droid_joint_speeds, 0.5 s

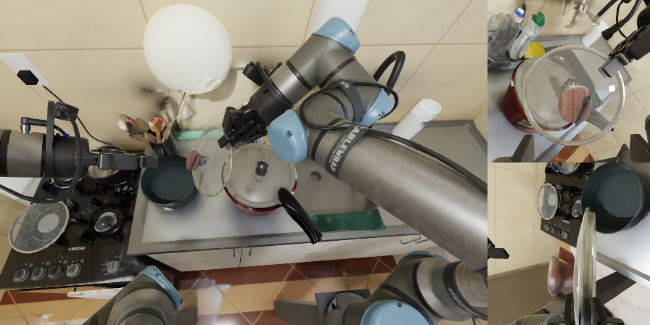R joints -57 -88 -108 -58 134 23, 405 7 422, -19 68 -71, 18 -69 -71, 18. L joints -50 -63 -119 -121 41 81, 358 171 437, 23 -82 -53, -52 -56 64, 85. Camera 88 4 862, 51 -7 -86, -8 -100 3

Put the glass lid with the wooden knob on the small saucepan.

[0.00, 0.00, 0.00, 0.00, 0.00, 0.00, 1.00, -0.31, -0.03, -0.15, 0.54, -0.08, -0.46, 0.03]
